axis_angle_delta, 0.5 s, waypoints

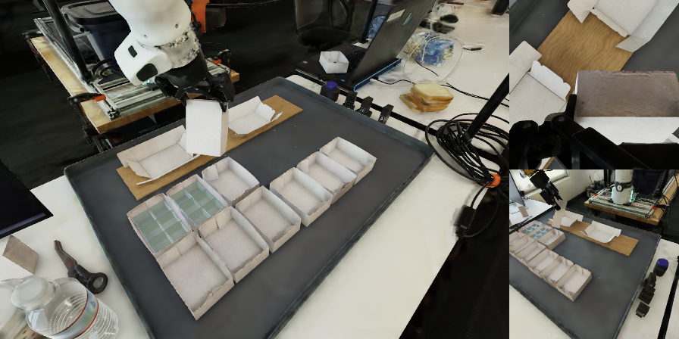R 483 -116 168, -25 38 -89, 80 60 4, 84. Camera 919 -362 469, -52 47 -72, 66 75 1

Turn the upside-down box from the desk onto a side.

position: 7.7 14.6 -0.3; rotation: 0.76 0.65 -0.05 27.6; gripper: 4.4
